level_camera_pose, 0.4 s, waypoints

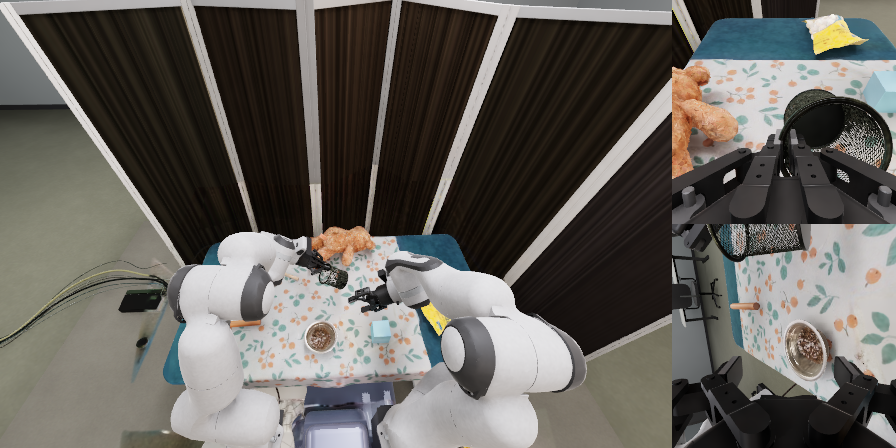R 87 941 482, -80 60 -3, 60 80 -1, 85. L -33 953 669, 80 60 5, 6 0 -100, 5. Camera 1131, 1 71 70, 100 -1 0
R522735370420560497560580499085 L492738417580560505506500400005

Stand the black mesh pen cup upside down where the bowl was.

R510731374404528496528596501085 L487731403597525504504500400000
